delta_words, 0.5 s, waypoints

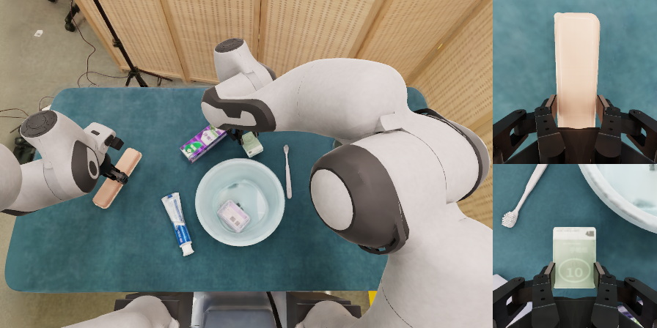R 8 792 403, 14 97 -22, -87 1 -50, 43. L -394 787 265, 1 100 0, 91 0 -42, 47. Camera 859, 0 93 36, 100 0 0

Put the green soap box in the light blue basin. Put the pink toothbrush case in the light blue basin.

R left 8 up 62 away 1 tipnear 1 ccw 1 close 40 L up 40 near 13 tipaway 0 close 40
